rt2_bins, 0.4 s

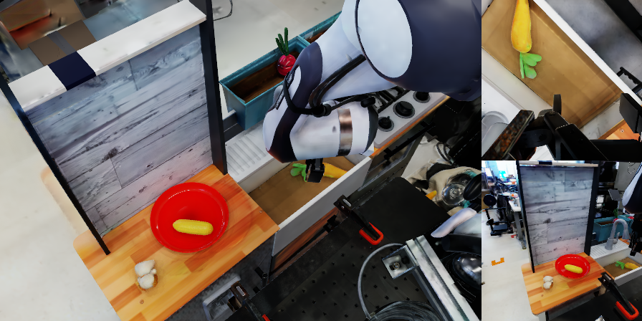R 497 -179 211, 3 -2 -100, -72 69 -4, 63. Camera 154 282 1038, 45 -34 -83, -61 -80 0

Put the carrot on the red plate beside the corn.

0 129 91 128 131 128 128 75
